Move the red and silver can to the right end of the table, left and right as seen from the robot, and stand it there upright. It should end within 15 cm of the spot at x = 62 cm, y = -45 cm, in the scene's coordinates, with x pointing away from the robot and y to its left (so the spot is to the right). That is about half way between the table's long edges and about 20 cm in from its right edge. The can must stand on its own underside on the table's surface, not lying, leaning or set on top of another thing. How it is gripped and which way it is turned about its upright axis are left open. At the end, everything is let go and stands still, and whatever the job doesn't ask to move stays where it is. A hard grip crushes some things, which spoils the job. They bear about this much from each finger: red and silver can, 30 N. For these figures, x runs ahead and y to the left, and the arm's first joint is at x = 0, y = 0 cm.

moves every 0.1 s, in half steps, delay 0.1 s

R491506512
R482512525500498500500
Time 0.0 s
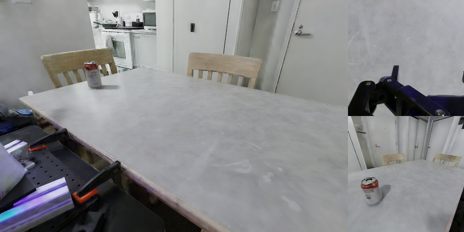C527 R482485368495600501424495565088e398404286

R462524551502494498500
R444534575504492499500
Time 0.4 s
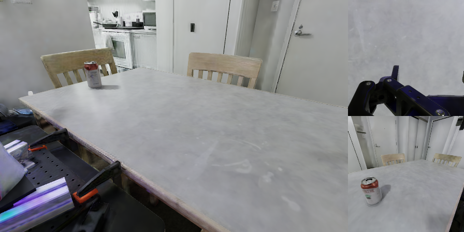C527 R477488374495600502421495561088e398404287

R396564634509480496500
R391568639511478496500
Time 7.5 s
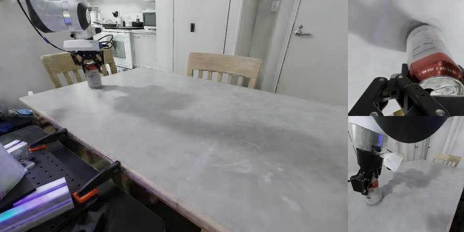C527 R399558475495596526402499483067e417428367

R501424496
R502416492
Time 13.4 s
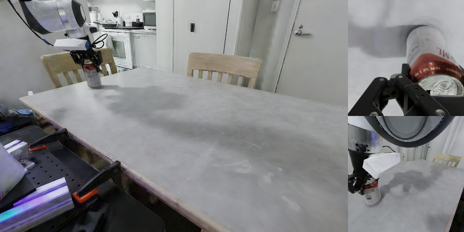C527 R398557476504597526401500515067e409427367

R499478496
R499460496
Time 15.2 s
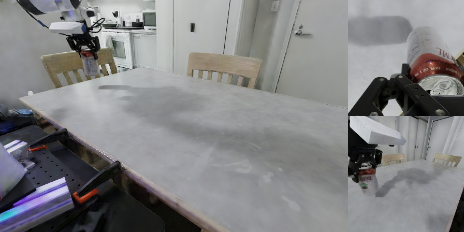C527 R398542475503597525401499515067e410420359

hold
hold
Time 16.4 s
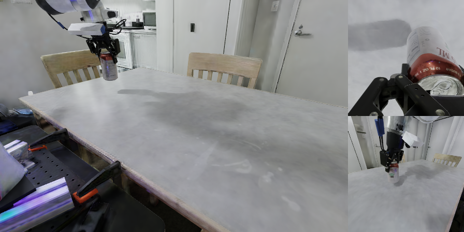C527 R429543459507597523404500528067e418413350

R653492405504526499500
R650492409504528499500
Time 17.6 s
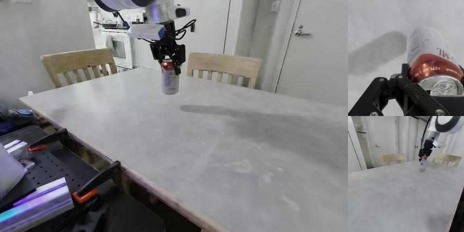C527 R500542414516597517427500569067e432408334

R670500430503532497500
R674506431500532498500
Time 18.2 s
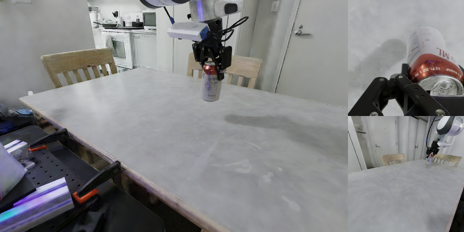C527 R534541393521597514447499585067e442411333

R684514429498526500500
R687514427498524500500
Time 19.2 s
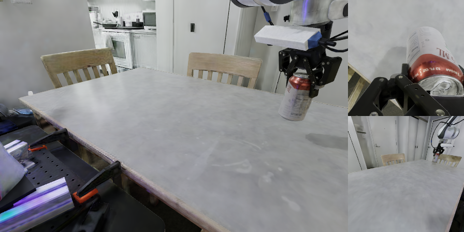C527 R586543364523597509470498595067e468429332

R553586502
R541576507
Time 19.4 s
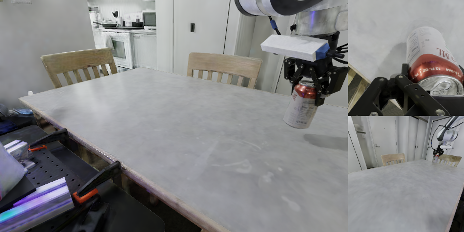C527 R589548363522597508470499595067e471434333

R537556510
R535540510499500494500
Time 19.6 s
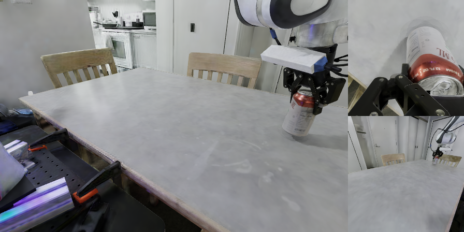C527 R590554363521597508470499595067e473437334

R533524508500500492500
R531516507502500492500
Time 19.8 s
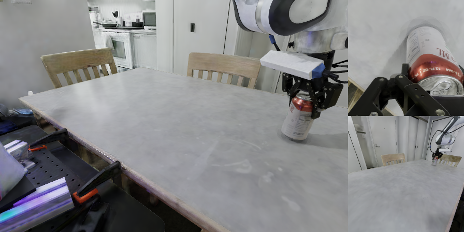C527 R590556363521597508470499595067e474439334

R530510505502500492500
R528510504499500494500
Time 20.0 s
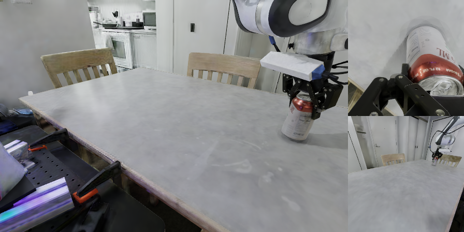C527 R590557363522597508470499595067e475439334

R528512504499500494500
R526512504499500494500
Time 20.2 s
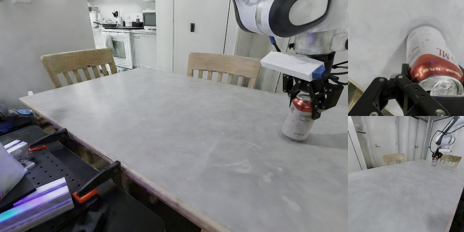C527 R591557363522597508470499595067e475439334

R524512503
R516510502
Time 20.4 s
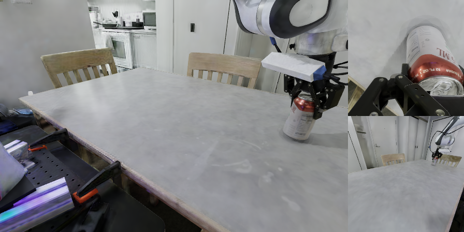C527 R592557364523597508470499595067e475440334

R508510500
R502510498
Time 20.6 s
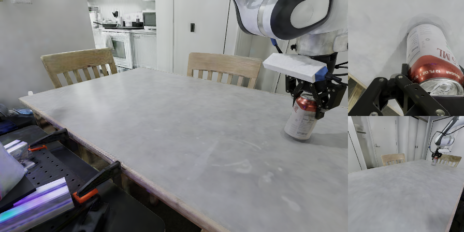C527 R594557364525597508470499595067e476441334

R498510498
R496508499
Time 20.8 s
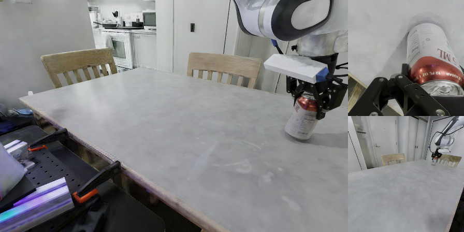C527 R594557364525597508470499595067e476442335

R496502499
R500494500
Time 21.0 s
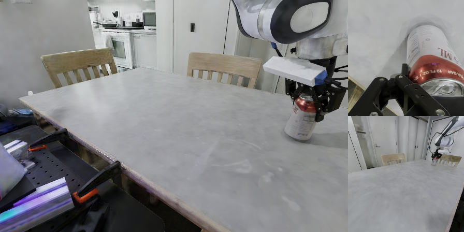C527 R594559364524597508470500595067e476442335

R498492500
R498492500
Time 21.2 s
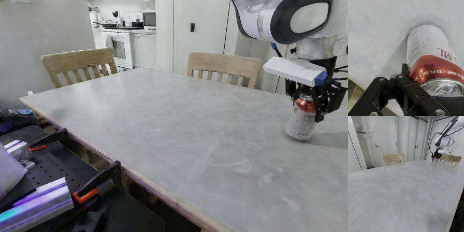C527 R594559364525597508470500595067e477443335

R498492500
R498492500
R498492500
R498494500
R498494500
R496494499
R496494499
R496496499
R496496499
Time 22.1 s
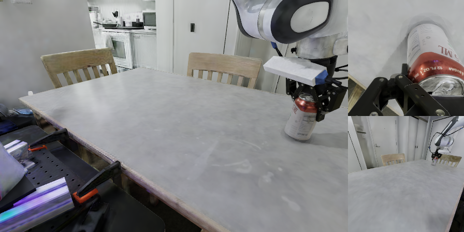C527 R594558364525597508470500595067e476442335

R494498499
R494500499
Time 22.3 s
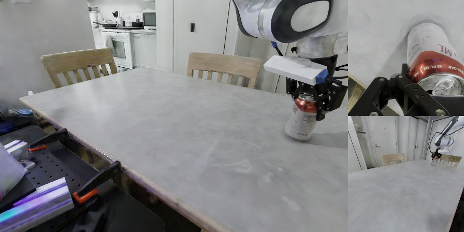C527 R594558364525596508470500595067e476442335

R494502499
R494502499
R494500499500500502522
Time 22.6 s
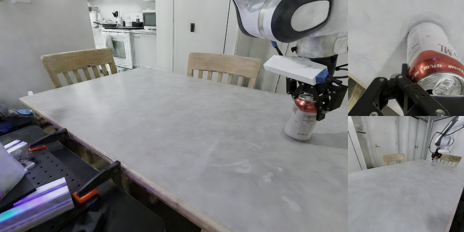C527 R594558364525597508470500595067e476442335

R494500499500500502522
R496498499500500500519
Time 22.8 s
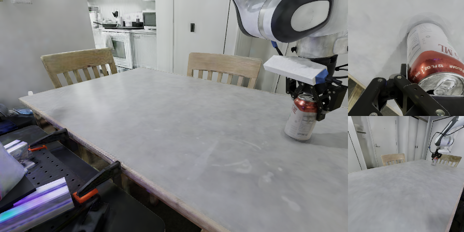C527 R594558364524597508470499595074e476442335

R498498500500500500510
R496484499
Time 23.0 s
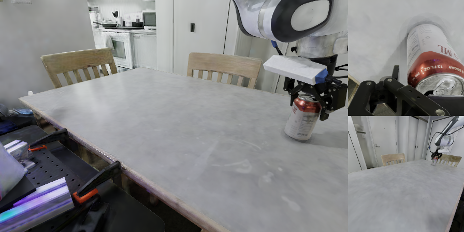C527 R594558364524597508470499595088e476442335

R496470499
R494438499
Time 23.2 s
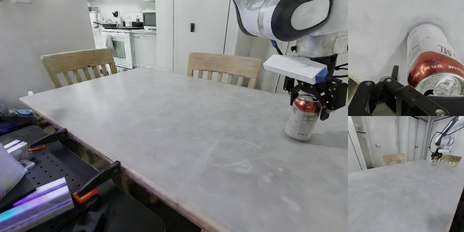C527 R594557364524597508470500595089e476441334

R490414498
R483396494
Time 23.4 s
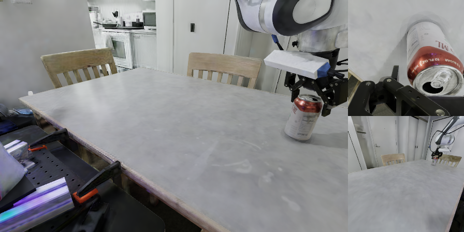C527 R594553364524597508470499595089e475439334

R477388491
R472400488
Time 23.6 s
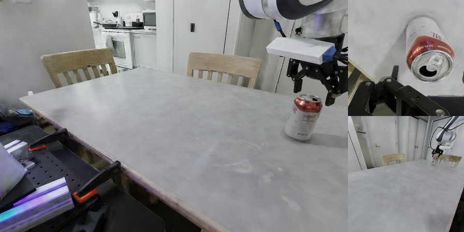C527 R593543364525597509469499595089e471434333

R468416487
R472442488
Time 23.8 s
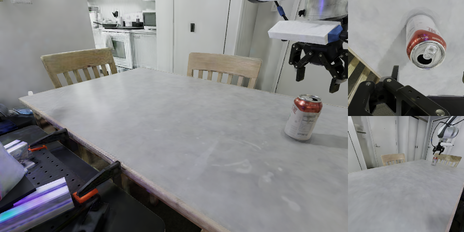C527 R591535363524597509469499595089e468430331

R476460488
R485480493
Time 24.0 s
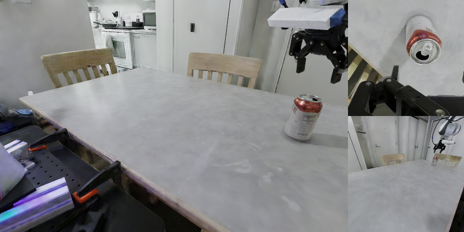C527 R590532363524597509469499595089e466427331

R493494494
R497500495
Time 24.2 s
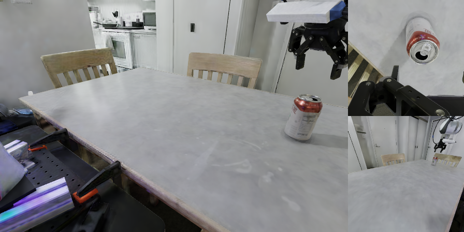C527 R588530362524597509470499595089e465426330

R501504496
R502502498
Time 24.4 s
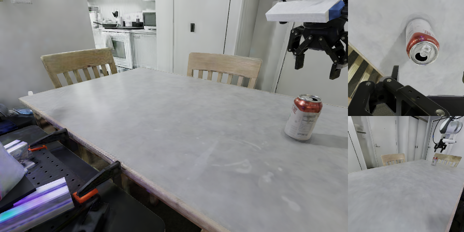C527 R588530362524597509470499595089e465425330

R504500499
R506498499
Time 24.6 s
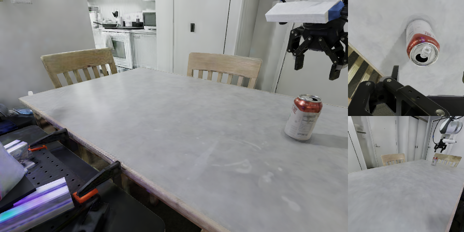C527 R588531362524597509470499595089e465425330

R506500501
R506500501
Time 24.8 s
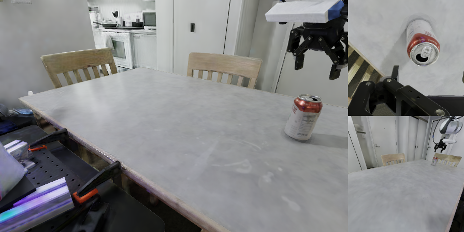C527 R588530362524597508470499595089e464425330

R506500501
R506500501
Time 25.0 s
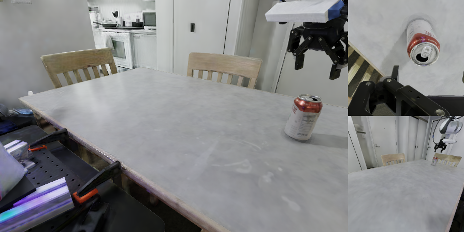C527 R588530362524597508470499595089e464425330

R506500501
R504500501
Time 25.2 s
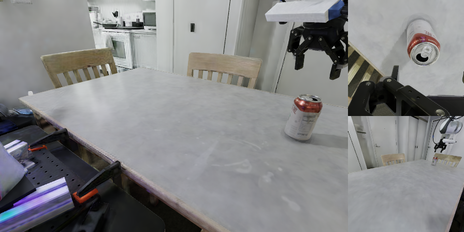C527 R588530362524597508470499595089e464425330

R504500501
R504500501
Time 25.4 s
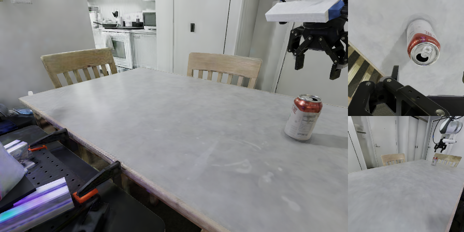C527 R588530362524597508470499595089e464425330

R504500501
R504500501
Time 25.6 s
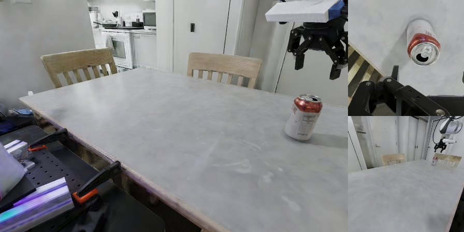C527 R588530362524597508470499595089e464425330

R504500501
R504502501
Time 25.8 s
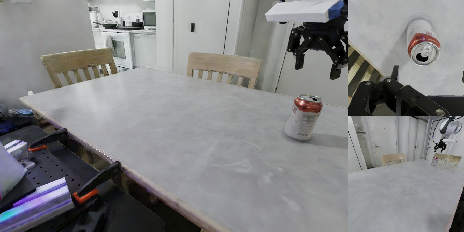C527 R588530362524597508470499595089e464425330

hold
hold
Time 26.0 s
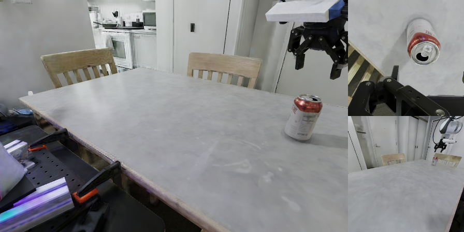C527 R588530362524597508470500595089e464425330

done
